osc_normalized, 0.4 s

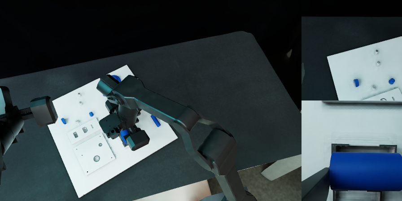R 320 28 66, -9 20 -98, 95 31 -2, 53. L 354 258 294, 79 1 -62, 2 -100 1, 86. Camera 20 -1 807, 47 -10 -88, -23 -97 -2

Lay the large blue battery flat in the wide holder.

[-0.004, 0.010, -0.042, 0.000, 0.000, 0.000, 0.01, 0.000, 0.000, 0.000, 0.000, 0.000, 0.000, -1.00]
